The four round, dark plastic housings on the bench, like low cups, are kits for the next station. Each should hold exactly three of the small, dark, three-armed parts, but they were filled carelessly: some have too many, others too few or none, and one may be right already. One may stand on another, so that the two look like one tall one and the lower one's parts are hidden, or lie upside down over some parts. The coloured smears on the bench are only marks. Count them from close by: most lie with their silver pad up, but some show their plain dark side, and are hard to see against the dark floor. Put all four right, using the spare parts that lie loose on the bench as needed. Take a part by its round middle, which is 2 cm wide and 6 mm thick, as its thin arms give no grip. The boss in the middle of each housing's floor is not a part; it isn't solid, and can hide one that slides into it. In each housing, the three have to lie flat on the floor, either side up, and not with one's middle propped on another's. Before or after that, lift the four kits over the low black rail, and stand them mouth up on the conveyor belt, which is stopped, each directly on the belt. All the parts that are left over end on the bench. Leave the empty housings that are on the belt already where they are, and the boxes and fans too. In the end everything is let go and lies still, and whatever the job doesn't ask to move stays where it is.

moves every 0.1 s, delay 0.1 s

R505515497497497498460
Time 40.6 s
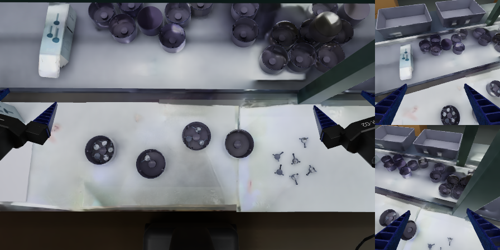C581 R576633284477560577596501529104e605632188 L421633286523559577596498472103e392633189

R509529493494493496460
R517551488489489494460
R521564485487487492460
R524571483485486491473
R523572482485485491488e507493493
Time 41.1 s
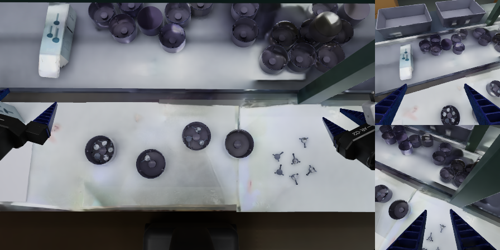C581 R584658278471575559587495550033e606632183 L421633286523559577596498472103e392633189

R524572482485486491500
R524573481484486491500
R522569483485486491500
R522565485486486492500
R516549488490490494500
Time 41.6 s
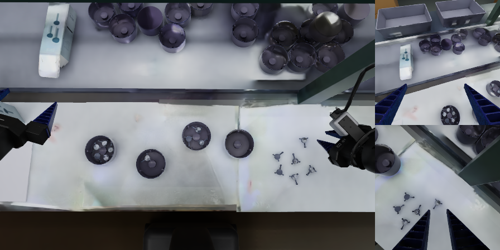C581 R595693269472591529569498573032e608630185 L421633286523559577596498472103e392633189

R512533492493494496500
R505516497497497498500
R501505499
hold
hold
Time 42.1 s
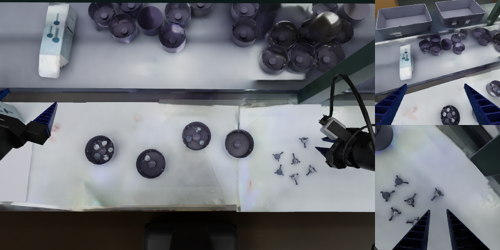C581 R598701267474594522565500576032e606631189 L421633286523559577596498472103e392633189

R495518505
R490535509
R488536506
R492527505
R496516504e499498507
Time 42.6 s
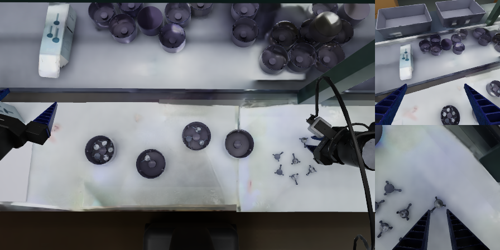C581 R595713270474594523565500576032e602634192 L421633286523559577596498472103e392633189

R497509502e503495505
R501504500499500499480
R500502500499500500480
R501500501500500500488
R501500500500500500493
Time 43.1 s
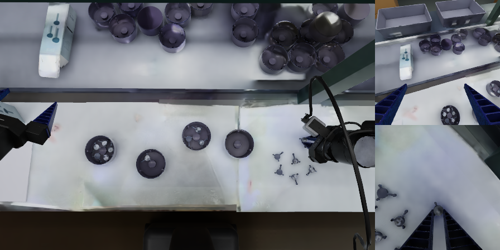C581 R594716271474594522565500576019e603633193 L421633286523559577596498472103e392633189

R500500500500500500493
R500500500500500500493
R505485496
R509470493
R495463494
R478464493
R450479496
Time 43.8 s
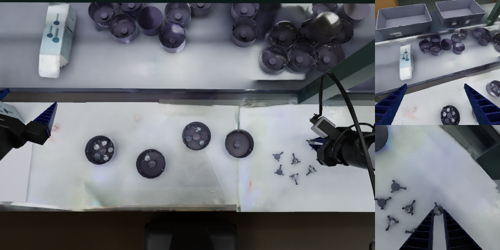C581 R592703267474594521566501575019e605632191 L421633286523559577596498472103e392633189

R432492500
R417499499
R419497501
R422497501
R425498500
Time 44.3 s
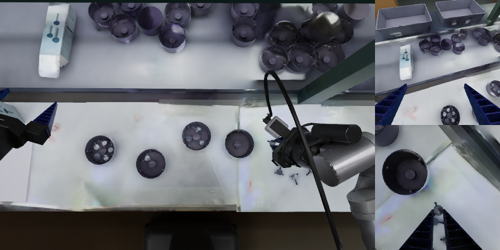C581 R556702268475594522566500575019e597638195 L421633286523559577596498472103e392633189

R443498500
R460498500
R482498501
R492498500e500498504
R499498501e504497502
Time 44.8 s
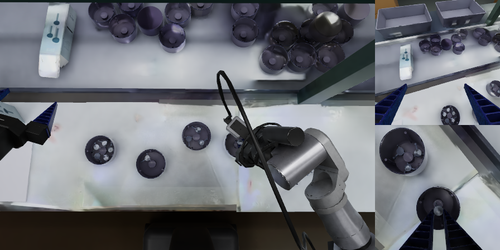C581 R539702268474594522565500576019e588642201 L421633286523559577596498472103e392633189

R499498501
R498499500
R498499500
R498499500
hold
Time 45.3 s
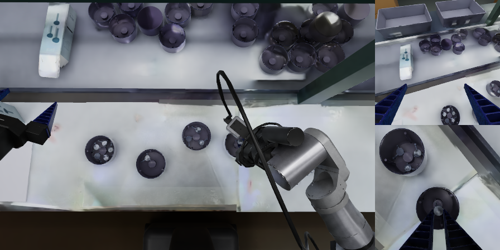C581 R539701268474594522565500576019e588642201 L421633286523559577596498472103e392633189

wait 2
R495514504
R491529507
R492533505499501500504
R495528504
R498518503499500499490
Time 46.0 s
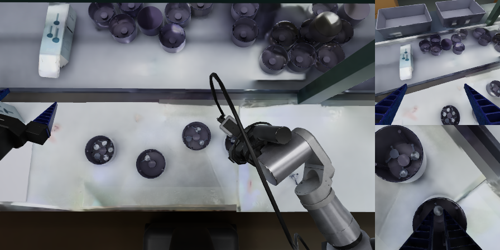C581 R535712271473594523565500576019e585644201 L421633286523559577596498472103e392633189

R500510501
R501505502500500500514
R501503501500500500506
R502502499
R502502499
